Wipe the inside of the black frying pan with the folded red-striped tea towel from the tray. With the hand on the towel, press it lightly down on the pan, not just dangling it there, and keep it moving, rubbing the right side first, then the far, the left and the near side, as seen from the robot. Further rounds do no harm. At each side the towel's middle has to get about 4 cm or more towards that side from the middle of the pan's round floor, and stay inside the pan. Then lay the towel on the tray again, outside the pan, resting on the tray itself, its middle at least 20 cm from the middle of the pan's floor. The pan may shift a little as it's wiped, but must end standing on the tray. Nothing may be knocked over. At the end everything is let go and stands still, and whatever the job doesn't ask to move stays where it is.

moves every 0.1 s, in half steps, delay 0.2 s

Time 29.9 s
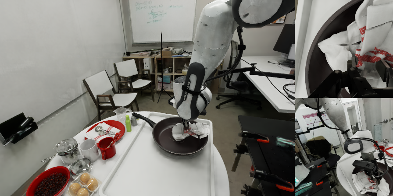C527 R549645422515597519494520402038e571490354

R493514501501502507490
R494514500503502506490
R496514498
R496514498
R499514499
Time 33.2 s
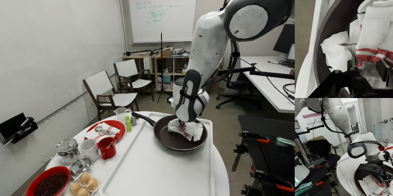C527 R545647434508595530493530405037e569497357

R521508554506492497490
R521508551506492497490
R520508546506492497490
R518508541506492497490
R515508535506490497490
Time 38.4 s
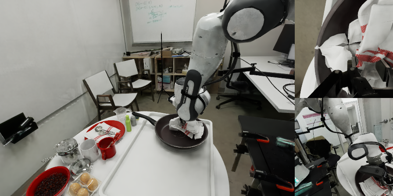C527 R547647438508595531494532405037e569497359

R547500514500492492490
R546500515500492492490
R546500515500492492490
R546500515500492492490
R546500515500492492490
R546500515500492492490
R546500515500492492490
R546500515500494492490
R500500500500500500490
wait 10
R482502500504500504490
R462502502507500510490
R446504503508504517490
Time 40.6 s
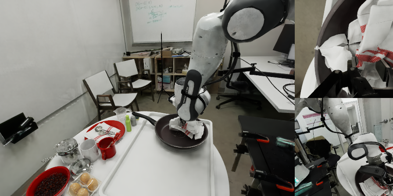C527 R547647438508595531493532405037e569497359

R435506502504508523490
R433506501500512524490
R433506501499514525490
R435506499496516525490
R435506494493516525490
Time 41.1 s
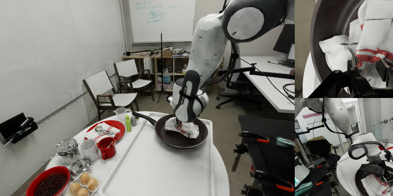C527 R540647437501594533486533407037e570498360

R436508485489516523490
R439508480487514522490
R447508477488510519490
R456508475488508513490
R462508475488506511490
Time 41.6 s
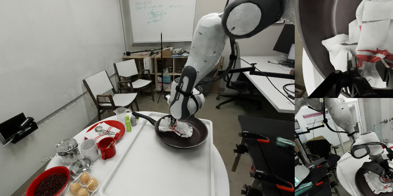C527 R531647437492595529473526407037e572498365

R462508472490506509490
R459508469488506508490
R463508471490504507490
R469508471488502505490
R473508473488502505490
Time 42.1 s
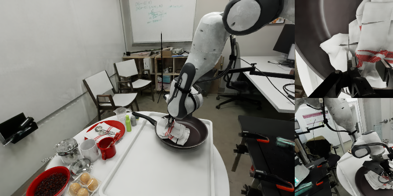C527 R527647435488596525467520408037e575498369

R479508476489502502490
R484508479491502502490
R487508479493500501490
R488508481494500500490
R488508481
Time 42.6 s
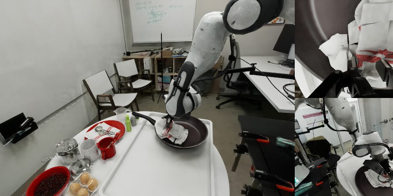C527 R525648434486596522465516408037e576498370

R488506481
R488506481
R488506481
R488506481
R488506481
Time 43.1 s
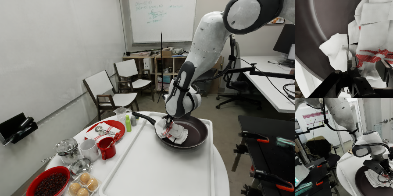C527 R524648434486596522464516408037e576498370

R488508481
R488508481
R488508481
R490508482
R491508481
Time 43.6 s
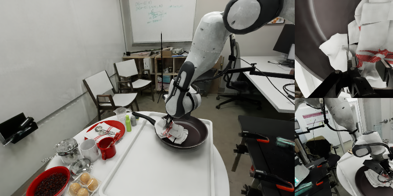C527 R524648434486596522464516408037e576498370

R491508481
R491508481
R491508481
R491508481
R491508481
R491508481
R491508481
R491508481
R492508483
R492508483
R492508483
R492508483
R492506483
R492508483
R488508468489500499490
R483508454482502500490
R487510426475502499490
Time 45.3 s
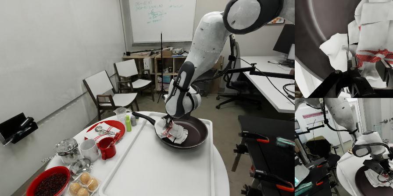C527 R524648433486596522464516408037e576498370

R493510402469502495490
R508514386466500492490
R520516375467498490490
R537520373468494485490
R555522378470492481490
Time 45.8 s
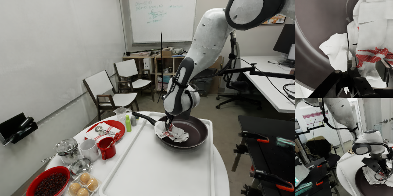C527 R523648425487599510461505408037e577495371

R578522395474486477490
R596520409479482473490
R609512432486476472490
R617506451492468470490
R623502476497464470490
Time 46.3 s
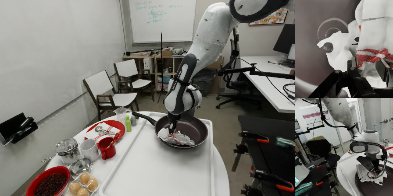C527 R529650411495600496463495407037e579492370

R625496496502464469490
R621496518506464471490
R616494533510466472490
R604498547513468475490
R594500551513470478490
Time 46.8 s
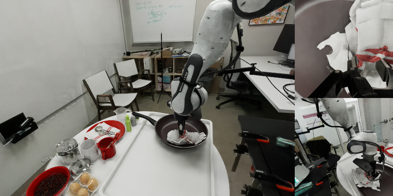C527 R543649411508600497477499403037e578489367

R577502547511474482490
R558504544511478485490
R543508542510480491490
R530508540512482492490
R523510538512484495490
